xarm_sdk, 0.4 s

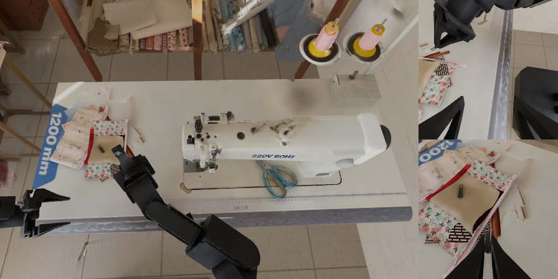R 686 24 52, 65 44 -62, 57 -82 1, 8. L 528 156 118, 15 -77 -62, -98 -19 0, 61. Base. Camera 425 -200 827, 40 -3 -92, -2 -100 3
right.set_servo_cartesian([686.2, 24.4, 52.2, 178.9, -51.6, 35.3])
right.set_gripper_position(69)
left.set_servo_cartesian([528.3, 155.9, 117.7, -179.6, -51.7, -79.3])
left.set_gripper_position(517)
base.move(0.0, 0.0, 0.0)

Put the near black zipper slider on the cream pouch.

right.set_servo_cartesian([721.6, 63.8, 56.1, 179.3, -52.0, 39.4])
right.set_gripper_position(0)
left.set_servo_cartesian([528.4, 155.9, 117.8, -179.6, -51.7, -79.3])
left.set_gripper_position(528)
